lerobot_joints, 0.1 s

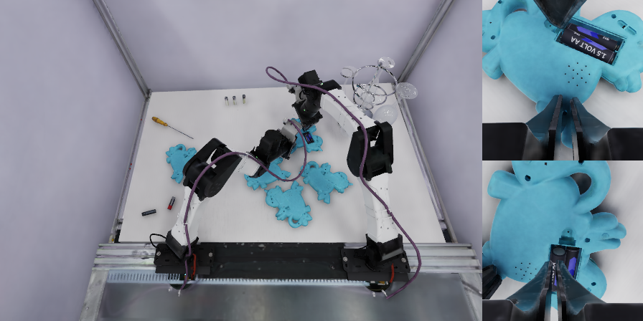R joints 21 136 124 -57 -1 -4, 481 -117 69, 31 15 -94, 43 -90 0, 4. L joints -41 125 65 42 2 1, 425 -73 44, 69 -65 -32, -69 -72 0, 7. Camera -152 50 934, 48 8 -87, 4 -100 -6
{"right_j1.pos": 20.6, "right_j2.pos": 135.9, "right_j3.pos": 123.9, "right_j4.pos": -56.9, "right_j5.pos": -1.0, "right_j6.pos": -4.2, "right_grip.pos": 5, "left_j1.pos": -41.4, "left_j2.pos": 125.3, "left_j3.pos": 65.3, "left_j4.pos": 41.8, "left_j5.pos": 2.2, "left_j6.pos": 1.1, "left_grip.pos": 8}

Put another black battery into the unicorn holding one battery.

{"right_j1.pos": 20.6, "right_j2.pos": 137.7, "right_j3.pos": 123.7, "right_j4.pos": -56.3, "right_j5.pos": -0.6, "right_j6.pos": -4.7, "right_grip.pos": 3, "left_j1.pos": -41.4, "left_j2.pos": 126.8, "left_j3.pos": 65.1, "left_j4.pos": 38.8, "left_j5.pos": 2.2, "left_j6.pos": 1.0, "left_grip.pos": 9}
